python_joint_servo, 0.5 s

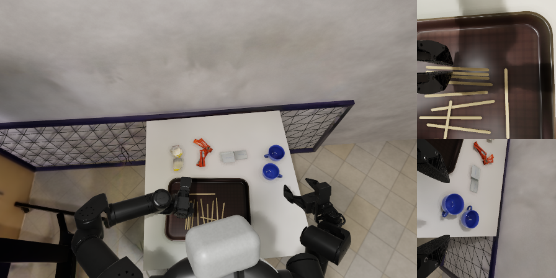R joints 18 -7 -29 -152 19 71 60, 377 -351 245, 79 19 -59, 24 -97 1, 92. L joints -61 47 -96 -110 137 24 69, 293 132 33, 0 1 -100, -12 -99 -1, 9. Camera 73 20 1316, 44 -1 -90, -4 -100 -1
right.servo_j([0.309, -0.126, -0.505, -2.659, 0.326, 1.233, 1.050])
right.gripper.move(0.092)
left.servo_j([-1.060, 0.822, -1.676, -1.913, 2.399, 0.417, 1.202])
left.gripper.move(0.009)

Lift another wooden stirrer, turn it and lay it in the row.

left.servo_j([-0.930, 0.770, -1.611, -2.001, 2.442, -0.041, 1.322])
left.gripper.move(0.008)
